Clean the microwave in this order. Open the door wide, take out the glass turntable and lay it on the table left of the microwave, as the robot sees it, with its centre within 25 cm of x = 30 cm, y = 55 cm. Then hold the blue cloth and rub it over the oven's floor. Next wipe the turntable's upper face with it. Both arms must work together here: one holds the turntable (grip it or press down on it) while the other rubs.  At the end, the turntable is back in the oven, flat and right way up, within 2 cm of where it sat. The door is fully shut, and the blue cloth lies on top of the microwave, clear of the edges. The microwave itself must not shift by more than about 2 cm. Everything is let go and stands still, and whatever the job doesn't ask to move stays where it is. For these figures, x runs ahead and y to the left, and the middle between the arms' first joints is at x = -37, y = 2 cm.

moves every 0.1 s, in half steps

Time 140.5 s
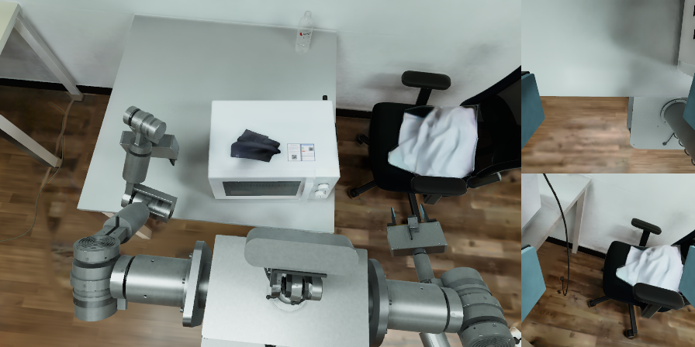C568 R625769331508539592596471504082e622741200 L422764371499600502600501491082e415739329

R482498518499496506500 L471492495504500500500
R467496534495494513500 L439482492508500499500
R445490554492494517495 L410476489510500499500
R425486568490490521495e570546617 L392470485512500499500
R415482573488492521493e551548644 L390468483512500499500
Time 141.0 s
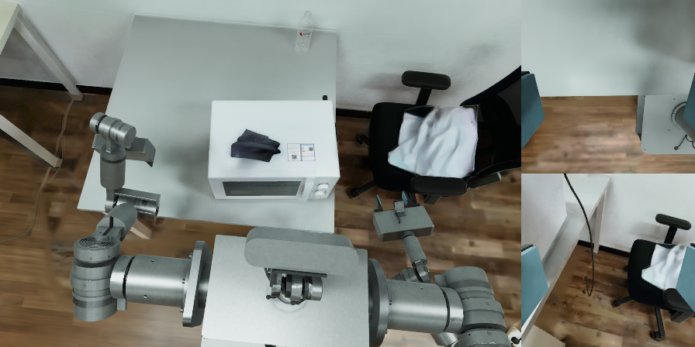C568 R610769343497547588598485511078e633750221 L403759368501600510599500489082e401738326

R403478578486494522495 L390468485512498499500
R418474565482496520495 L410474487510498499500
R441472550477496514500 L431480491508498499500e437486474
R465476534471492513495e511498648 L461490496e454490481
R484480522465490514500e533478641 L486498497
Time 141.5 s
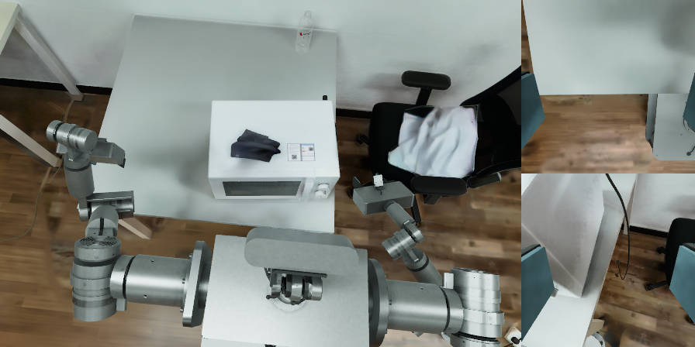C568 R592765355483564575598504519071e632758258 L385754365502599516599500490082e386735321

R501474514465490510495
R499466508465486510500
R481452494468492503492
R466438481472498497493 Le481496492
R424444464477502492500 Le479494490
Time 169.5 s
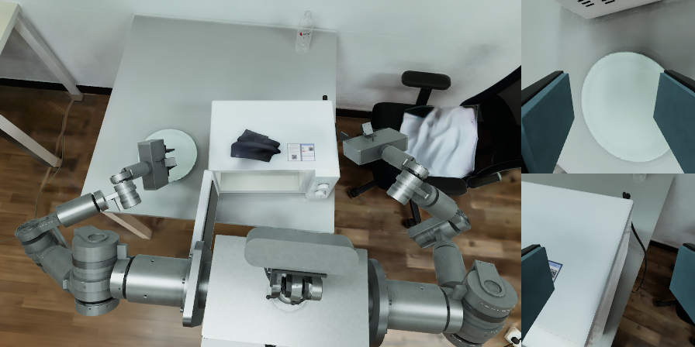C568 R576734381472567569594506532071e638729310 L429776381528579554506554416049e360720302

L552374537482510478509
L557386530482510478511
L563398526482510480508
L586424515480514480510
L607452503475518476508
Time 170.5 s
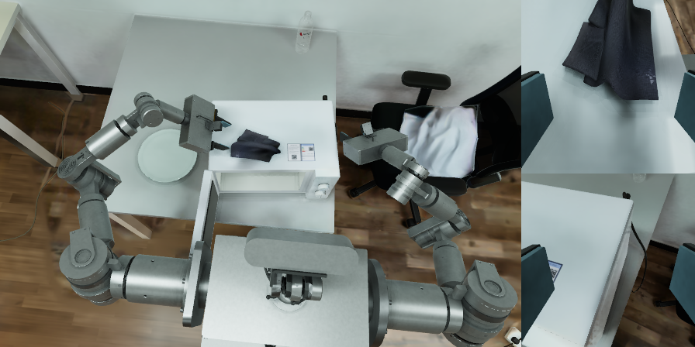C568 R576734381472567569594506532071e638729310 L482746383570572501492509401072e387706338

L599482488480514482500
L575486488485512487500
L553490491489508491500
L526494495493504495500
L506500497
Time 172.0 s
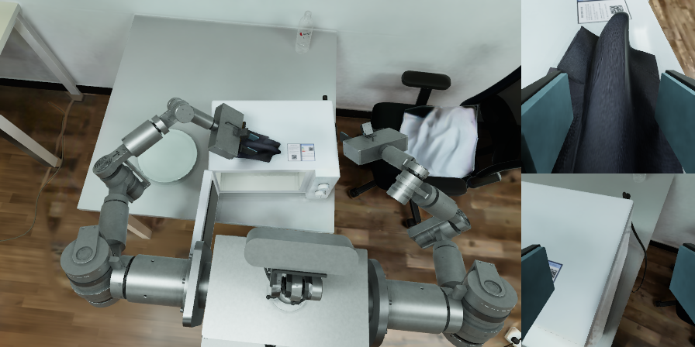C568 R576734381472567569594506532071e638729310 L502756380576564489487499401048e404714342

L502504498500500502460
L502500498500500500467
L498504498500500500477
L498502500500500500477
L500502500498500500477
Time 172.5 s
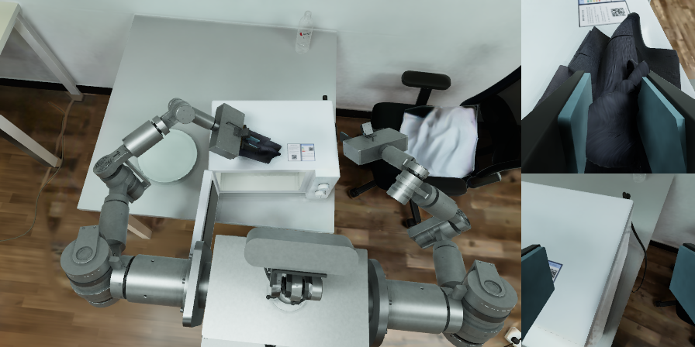C568 R576734381472567569594506532071e638729310 L503756380576564490487500401024e404714342

hold
hold
hold
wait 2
L498484498
L498464498
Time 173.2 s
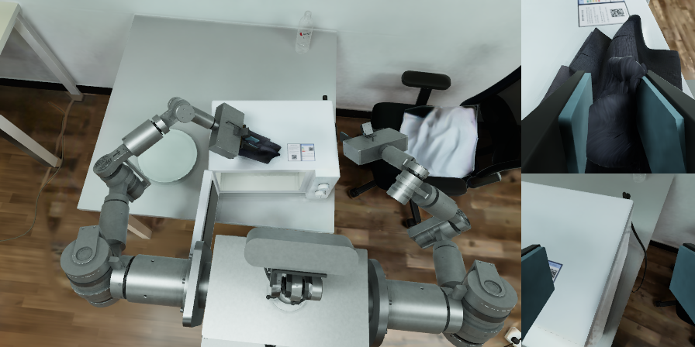C568 R576734381472567569594506532071e638729310 L502755380576564489487499401023e404713342

L500450500
L500442502
L500452502
L500460502
L500480500502500500480
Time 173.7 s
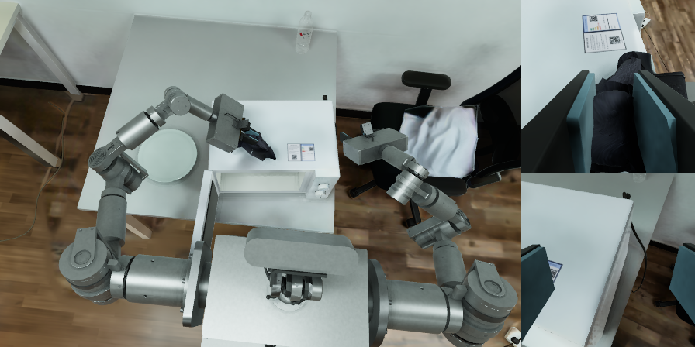C568 R576734381472567569594506532071e638729310 L502743380575565489487499401020e404707344

L500494500502500500482
L500500500500498500483
L500500500498498500483
hold
hold
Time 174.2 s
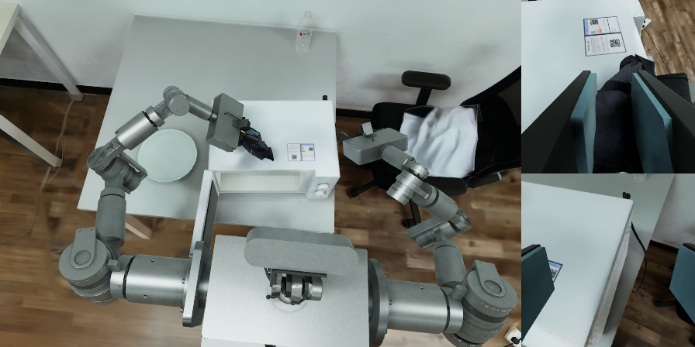C568 R576734381472567569594506532071e638729310 L502742380576565490487499401018e403707344

L501490488496494504490
L504482476493486509490
L506474457489478515490
L506470443486472520490
L505474433486466522490
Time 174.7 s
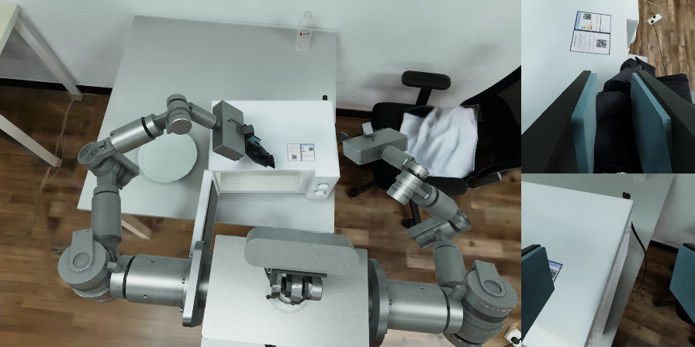C568 R576734381472567569594506532071e638729310 L503737370568573497509488401018e400700345

L504480423488462523490
L504490417492462523490
L503498413496460522490
L506514405496460521490
L510530398492462521490
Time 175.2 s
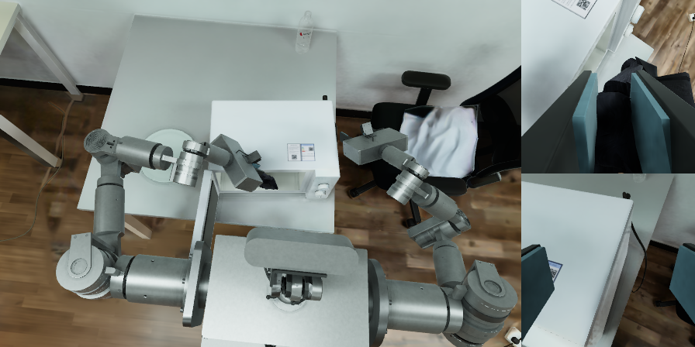C568 R576734381472567569594506532071e638729310 L504737347548587515551487415017e410692349

L517550414490466521490
L527566431490468519490
L534592454492466517490
L536612478496466517490
L531614507501466512490
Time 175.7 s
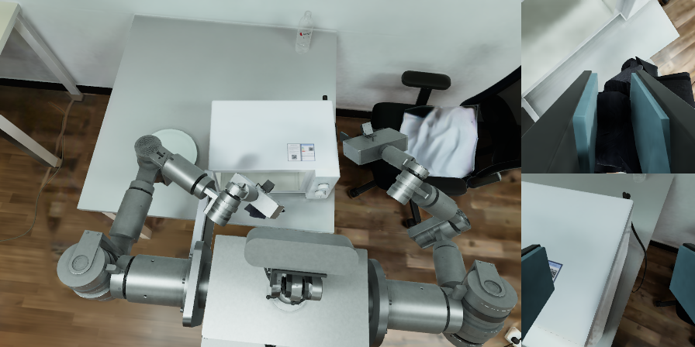C568 R576734381472567569594506532071e638729310 L512760335527594523577493437017e436699347

L528612533509466507490
L518602556520466500490
L514596573532466497490
L505582568537472492490
L500574556539478490490e515560466
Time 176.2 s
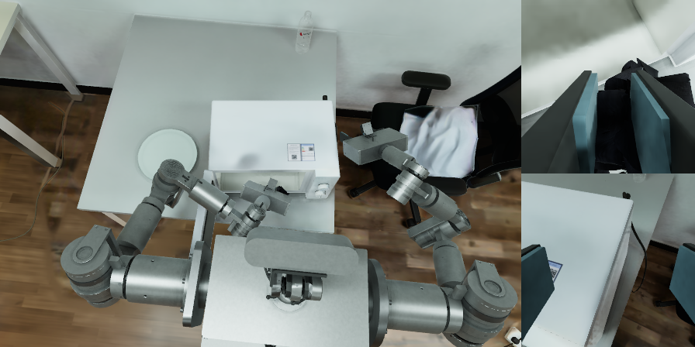C568 R576734381472567569594506532071e638729310 L516783351519584550592502461017e444715339

L494566543537482486490e508558465
L492560535539484484490
L494550537535490486490
L496542543531494489490
L500530556527496491490
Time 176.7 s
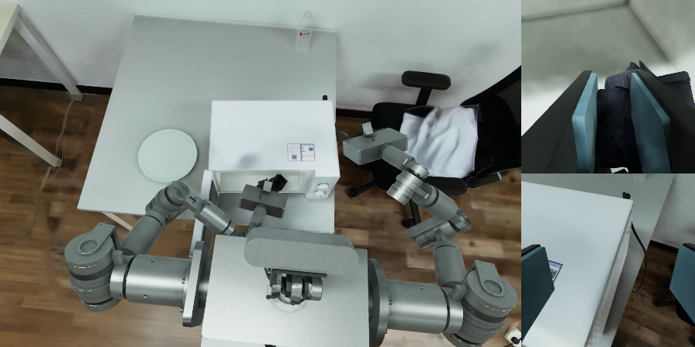C568 R576734381472567569594506532071e638729310 L515797363521559578596500474017e446730330

L507524564523500494490
L505514566516500496490
L505506566512500497490
L505500566508500497490
L503500564506502499490
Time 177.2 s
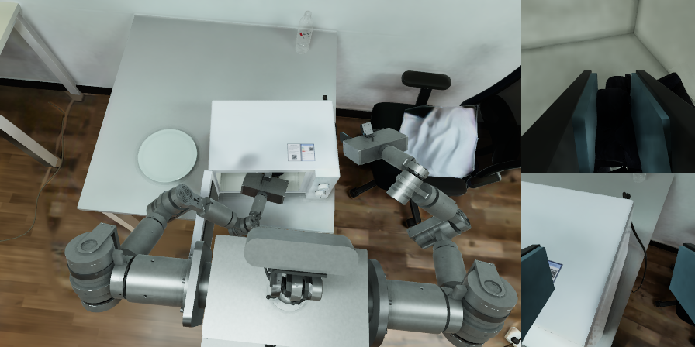C568 R576734381472567569594506532071e638729310 L517800381525546585596500473017e448731327

L504500558e500502498
L504498554506500499490e503506494
L501500528
L499500506
hold
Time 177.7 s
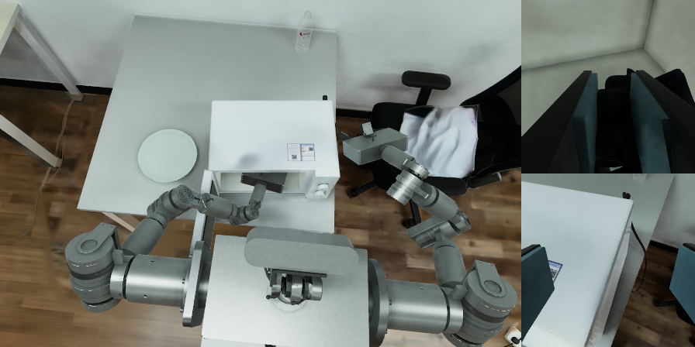C568 R576734381472567569594506532071e638729310 L517800392525542587596501472017e448732327

hold
hold
hold
L500506496498500500490
L499514492496500500490
L499516488494500501490
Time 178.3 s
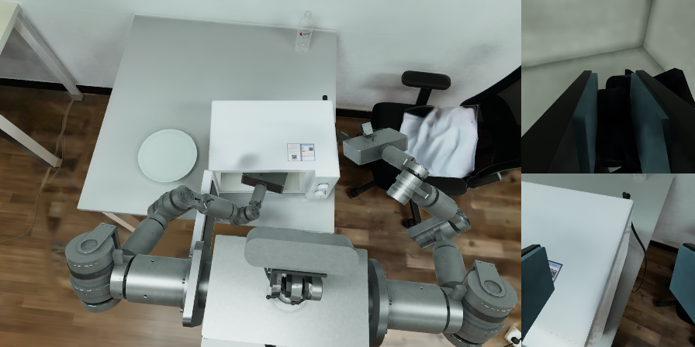C568 R576734381472567569594506532071e638729310 L518801391525543587596501472017e449732327

L501516488
L501518488496500500490
L499518486494500501490
L500500500500500500490
L500500500500500500490
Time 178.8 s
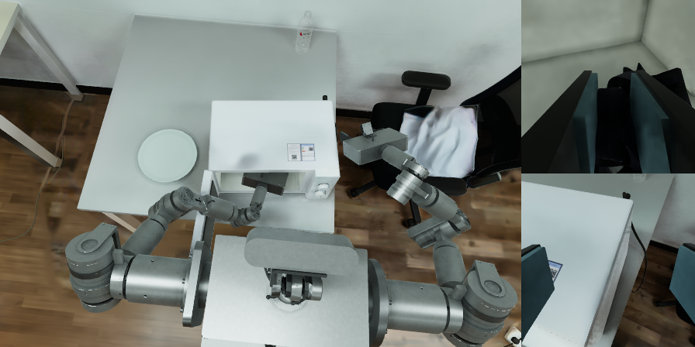C568 R576734381472567569594506532071e638729310 L518802390525544586596502472017e449732326

L497506494
L500502496
L500500498
L500498498
hold
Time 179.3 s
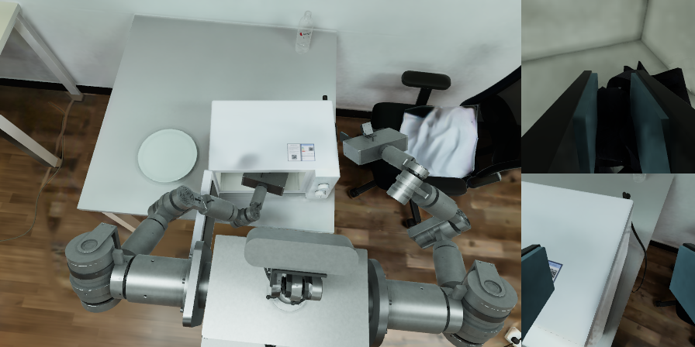C568 R576734381472567569594506532071e638729310 L518802390525545586596502472017e449732327

hold
L478504500498492500490
L458502502496482500490
L444502506496476498490
L438502506496474498490
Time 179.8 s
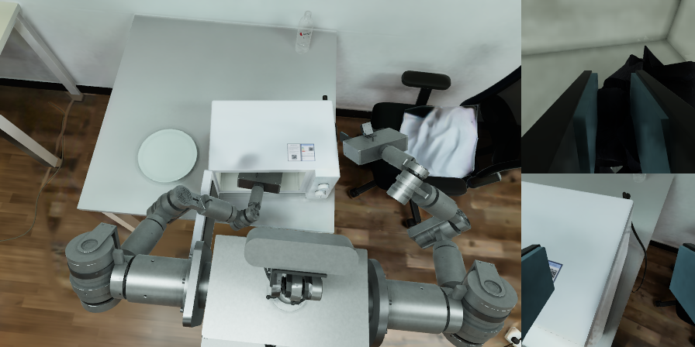C568 R576734381472567569594506532071e638729310 L509802390513547587599500485017e447732327

L440504506496476500490
L446504505496478500490
L481502506498492500490
L515502507498508500490
L539502508500518500490
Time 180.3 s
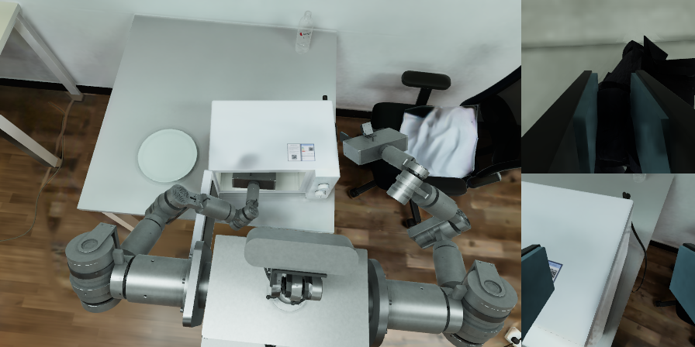C568 R576734381472567569594506532071e638729310 L504803392508549587600500491017e445732327

L555500508502524500490
L561498508500526500490
L561498508500528500490
L553498507502524500490
L539498508502518500490
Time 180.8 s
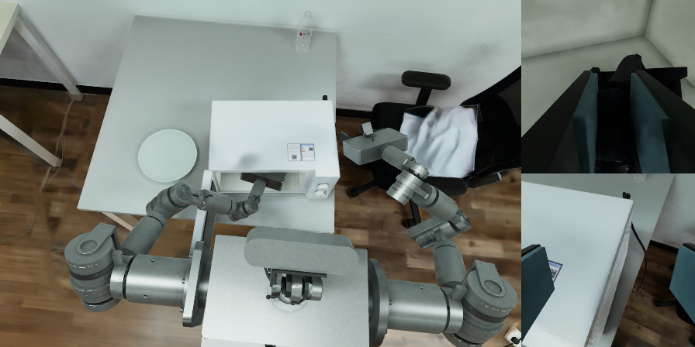C568 R576734381472567569594506532071e638729310 L519803393528549583595500468017e447730329

L522500504500510500490
L504500502
hold
hold
L500506500
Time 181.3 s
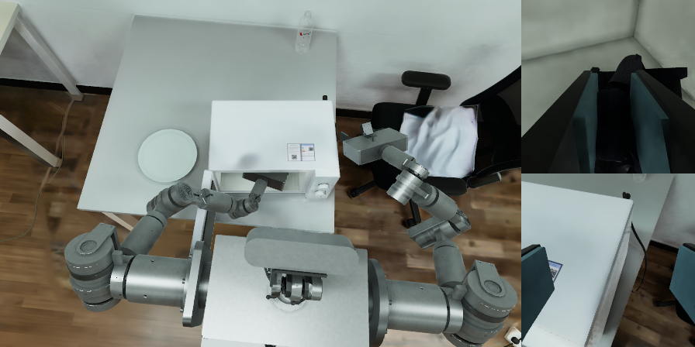C568 R576734381472567569594506532071e638729310 L521803394530549582594500465017e448730329

L500514498
L500516496
L499518494
L500516496
L500512498
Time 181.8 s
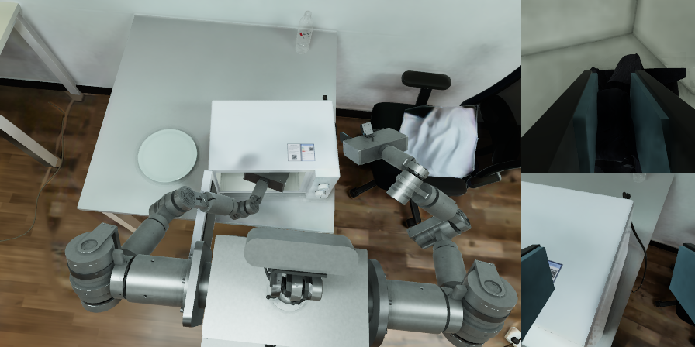C568 R576734381472567569594506532071e638729310 L521806394530548583594500466017e450732326

L500500500
L500500500
L500504500
hold
hold
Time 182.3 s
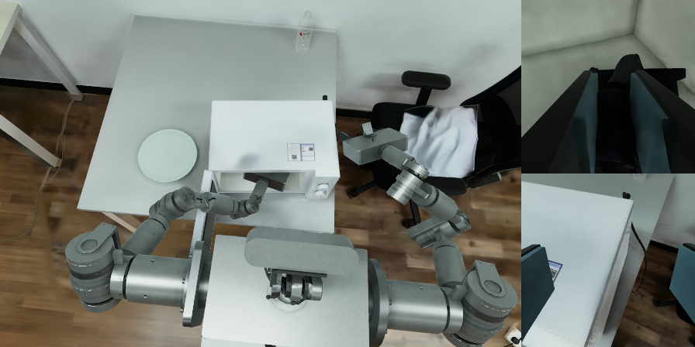C568 R576734381472567569594506532071e638729310 L521806394530548583594500466017e450732326

hold
L508502475492500503490
L515502452484502506490
L494502460486494505490
L467500473492484503490
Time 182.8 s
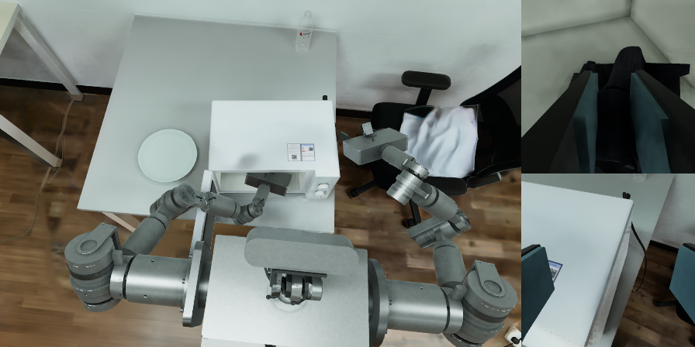C568 R576734381472567569594506532071e638729310 L522806387527555579595500468017e450730328

L448502485496476500490
L435504495498472500490
L431502495498472500490
L431502495498472500490
L435504497500472500490
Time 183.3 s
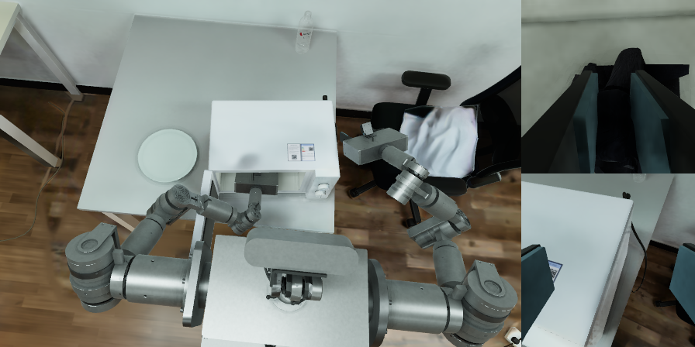C568 R576734381472567569594506532071e638729310 L503806385504556583600500495017e446732327

L441504496500474500490
L485504491498494502490
L525504489496512502490
L551502489498522500490
L565502489498528500490
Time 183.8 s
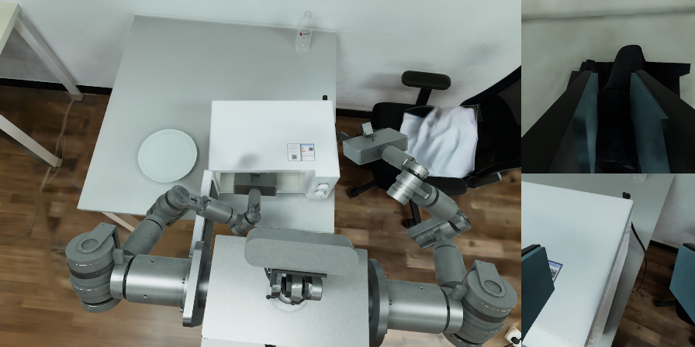C568 R576734381472567569594506532071e638729310 L503806384504557582600501494017e446733327

L571500489496530500490
L569500489496530500490
L561500490498526500490e508498499
L550502493498522500490e506500495
L526504495498512500490
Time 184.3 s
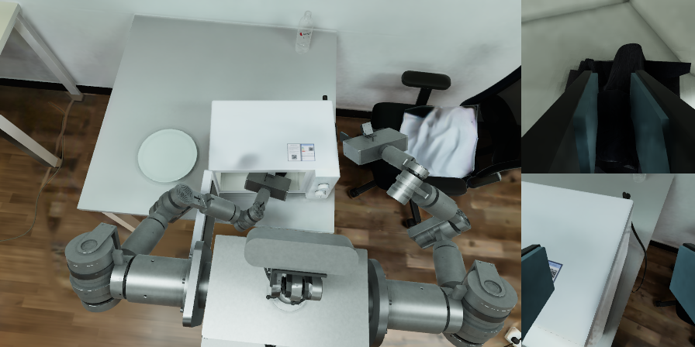C568 R576734381472567569594506532071e638729310 L520806382524559577595501469017e448731328

L504500498
hold
hold
hold
hold
L479502494498490500490
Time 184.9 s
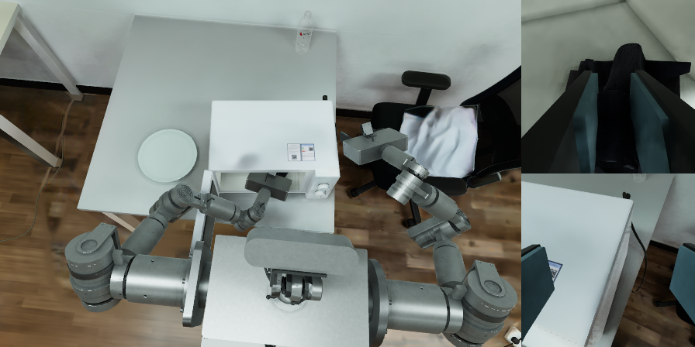C568 R576734381472567569594506532071e638729310 L521806381524559577595501469017e448731327

L457502490498480500490
L446504487498476500490
L438504488498472500490
L436502488498472500490
L436502486496474500490
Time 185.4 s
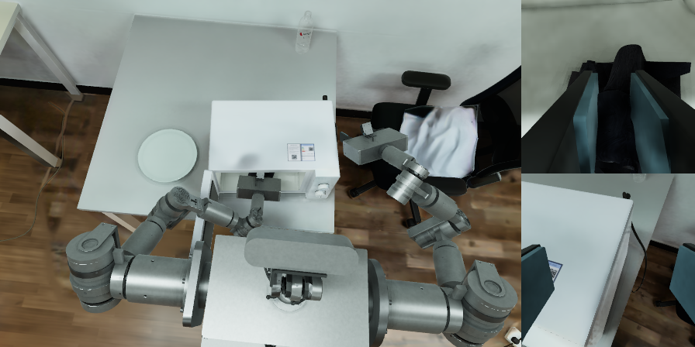C568 R576734381472567569594506532071e638729310 L506806378506560580600500493017e446734326

L440504488496476500490
L445504490498476500490
L481504490498492500490
L515502492498508502490
L542500496498518502490
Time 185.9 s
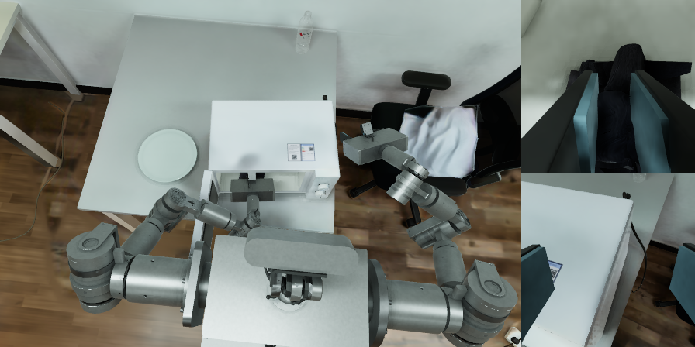C568 R576734381472567569594506532071e638729310 L498806377497561579600501503016e443735326

L560502498500526500490
L562502500500528500490
L562502500500528500490
L556500498500526500490
L548500497500522500490
